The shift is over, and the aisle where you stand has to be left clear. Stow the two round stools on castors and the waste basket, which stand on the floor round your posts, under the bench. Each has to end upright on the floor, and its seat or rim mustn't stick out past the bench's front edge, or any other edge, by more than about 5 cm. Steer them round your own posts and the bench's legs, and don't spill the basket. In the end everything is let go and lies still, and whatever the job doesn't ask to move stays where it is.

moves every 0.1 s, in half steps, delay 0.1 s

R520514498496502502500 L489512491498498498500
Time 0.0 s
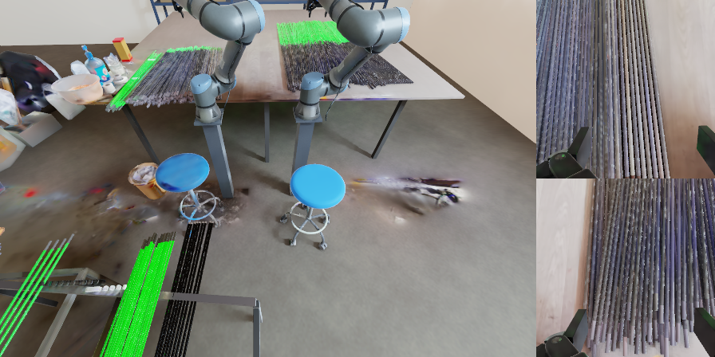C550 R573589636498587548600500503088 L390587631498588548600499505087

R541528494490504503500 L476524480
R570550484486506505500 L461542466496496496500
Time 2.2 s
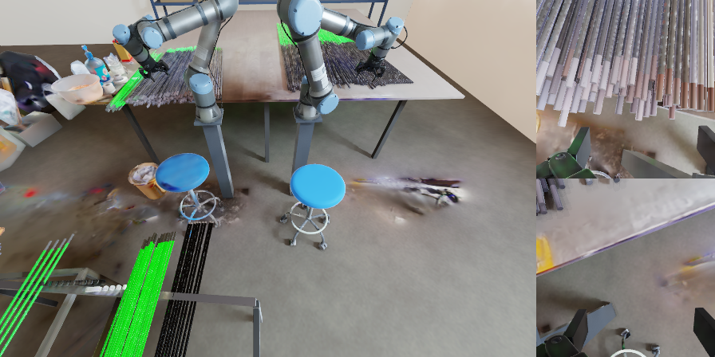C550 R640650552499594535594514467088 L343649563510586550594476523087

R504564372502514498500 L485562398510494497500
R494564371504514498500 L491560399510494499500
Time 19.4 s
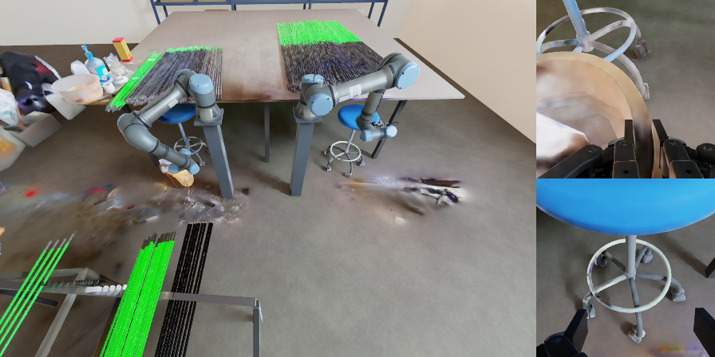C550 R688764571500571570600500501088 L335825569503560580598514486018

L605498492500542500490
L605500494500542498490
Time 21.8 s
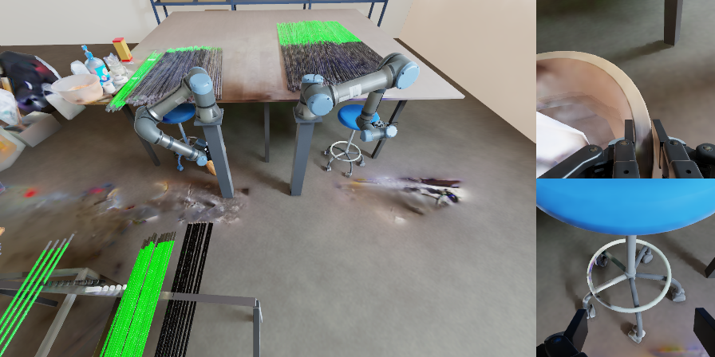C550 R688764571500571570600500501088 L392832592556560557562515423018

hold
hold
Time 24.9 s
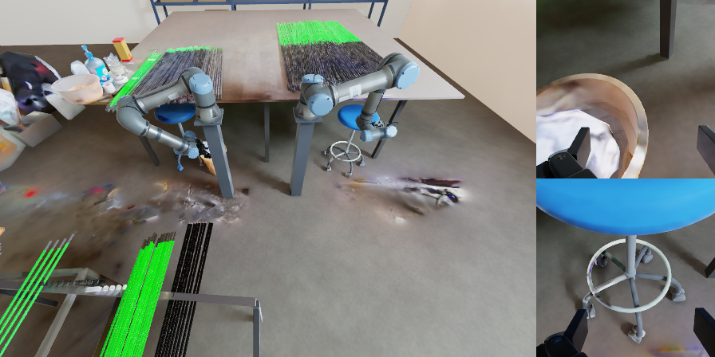C550 R688764571500571570600500501088 L382806582557560557562514423087

hold
hold
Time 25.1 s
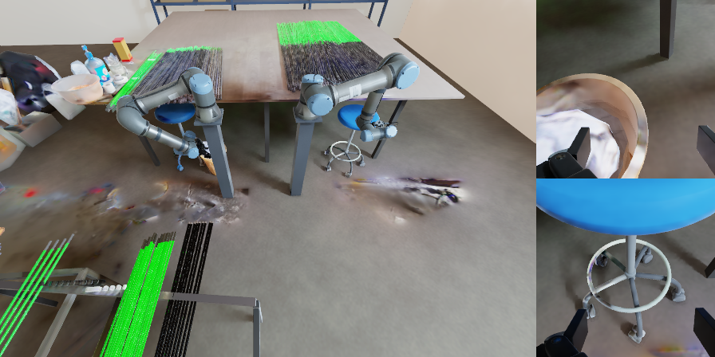C550 R688764571500571570600500501088 L382806582557560557562514423087

done
